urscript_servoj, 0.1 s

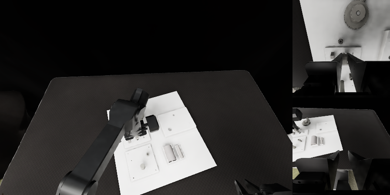R joints 10 53 36 -28 4 4, 281 -210 144, 72 6 -70, 9 -100 0, 23. L joints -17 134 116 -68 -2 -36, 451 118 47, 8 2 -100, 32 -95 1, 9. Camera 273 48 605, 55 5 -84, 3 -100 -3
servoj([0.1800, 0.9261, 0.6349, -0.4846, 0.0699, 0.0675]) # right
rq_move(188) # right
servoj([-0.2997, 2.3336, 2.0238, -1.1907, -0.0436, -0.6247]) # left
rq_move(228) # left

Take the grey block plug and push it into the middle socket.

rq_move(186) # right
servoj([-0.2992, 2.3382, 2.0122, -1.1763, -0.0435, -0.6243]) # left
rq_move(255) # left
